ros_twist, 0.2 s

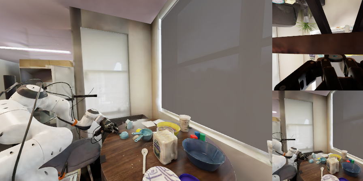R 368 236 14, 49 -82 -31, 86 50 4, 21. Camera 215 -456 400, 44 90 -6, 90 -44 -2

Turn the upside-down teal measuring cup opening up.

twist: {linear: {x: -0.003, y: -0.005, z: 0.062}, angular: {x: -0.06, y: -0.04, z: 0.00}}
gripper: {position: 0.000}
